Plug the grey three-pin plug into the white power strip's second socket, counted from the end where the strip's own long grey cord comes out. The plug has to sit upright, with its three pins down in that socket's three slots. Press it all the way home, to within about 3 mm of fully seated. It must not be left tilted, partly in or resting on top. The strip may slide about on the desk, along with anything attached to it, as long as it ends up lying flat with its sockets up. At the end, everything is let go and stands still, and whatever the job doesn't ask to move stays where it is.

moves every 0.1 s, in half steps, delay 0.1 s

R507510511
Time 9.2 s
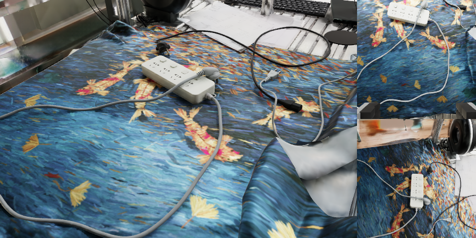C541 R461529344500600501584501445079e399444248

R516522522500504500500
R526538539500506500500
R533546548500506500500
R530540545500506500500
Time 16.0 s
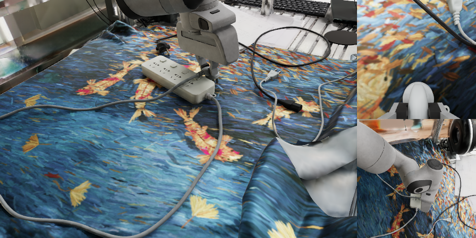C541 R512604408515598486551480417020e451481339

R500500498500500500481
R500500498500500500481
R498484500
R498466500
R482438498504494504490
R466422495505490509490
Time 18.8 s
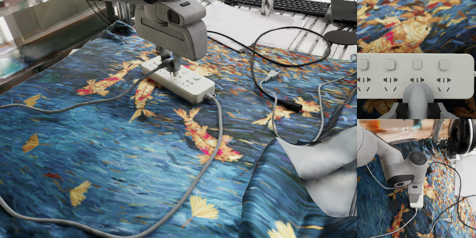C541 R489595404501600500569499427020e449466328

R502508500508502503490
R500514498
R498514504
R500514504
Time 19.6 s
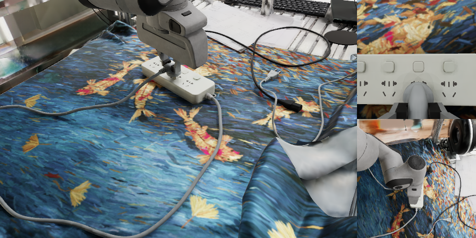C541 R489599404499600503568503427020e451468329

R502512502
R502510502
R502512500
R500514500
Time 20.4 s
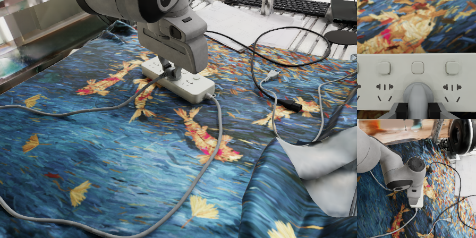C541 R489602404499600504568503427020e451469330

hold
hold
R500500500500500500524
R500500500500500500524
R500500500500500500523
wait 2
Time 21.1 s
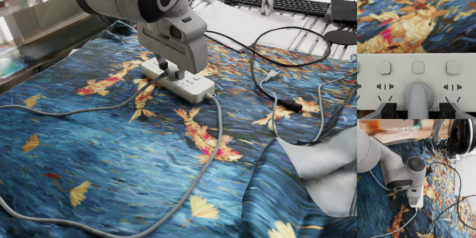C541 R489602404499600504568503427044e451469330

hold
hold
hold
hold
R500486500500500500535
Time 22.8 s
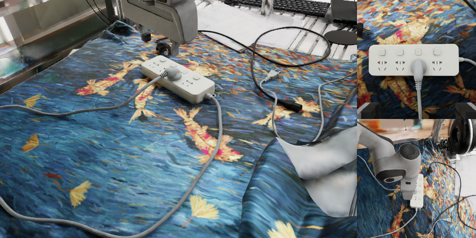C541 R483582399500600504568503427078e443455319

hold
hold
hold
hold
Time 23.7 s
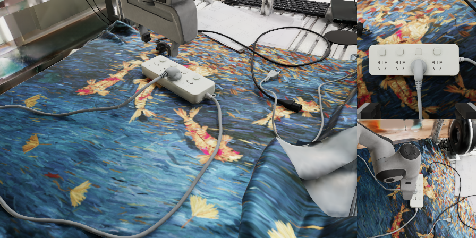C541 R483582399499600504568503427078e443455319

done
